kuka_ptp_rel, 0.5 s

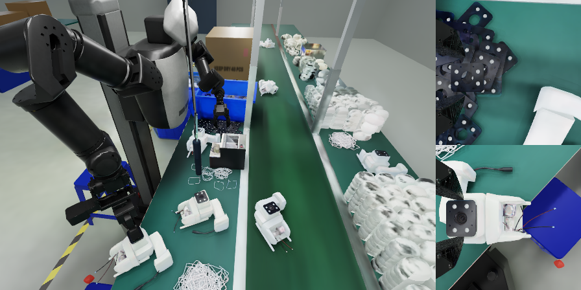R joints -21 -131 95 -140 136 -17 2, 14 -496 126, 3 -4 -100, -69 73 -5, 53. L joints -5 75 -52 -142 -9 71 -41, 224 322 36, 7 4 -100, -99 -13 -7, 53. Camera 347 -840 819, -10 78 -62, 99 13 0

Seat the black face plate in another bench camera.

R: PTP_REL {A1 -0.05, A2 0.53, A3 0.05, A4 0.30, A5 -0.04, A6 -0.18, A7 0.18}
R: GRIP(45.7)
L: PTP_REL {A1 0.10, A2 -1.04, A3 -0.94, A4 1.23, A5 -0.64, A6 -0.27, A7 1.00}
L: GRIP(53.1)
